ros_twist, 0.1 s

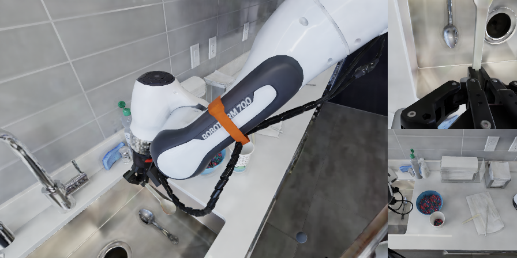R 530 472 112, 16 22 -96, -34 93 15, 8. Camera 156 507 584, 67 -39 -63, -53 -85 -4

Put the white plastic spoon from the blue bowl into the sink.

twist: {linear: {x: -0.016, y: 0.045, z: -0.067}, angular: {x: -0.06, y: 0.15, z: -0.70}}
gripper: {position: 0.000}
